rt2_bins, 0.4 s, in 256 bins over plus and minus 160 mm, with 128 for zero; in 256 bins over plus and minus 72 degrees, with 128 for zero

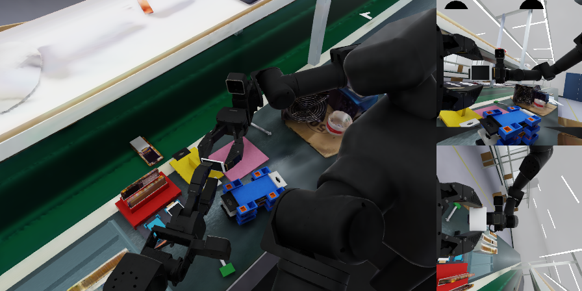R 319 154 186, -45 89 -5, 88 44 -17, 57. L 306 182 185, 47 -88 5, -12 -12 -98, 60. Camera -56 497 862, 47 -44 -77, -69 -73 0

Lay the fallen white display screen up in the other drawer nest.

0 128 128 128 128 128 128 133 134 116 129 128 128 128 112
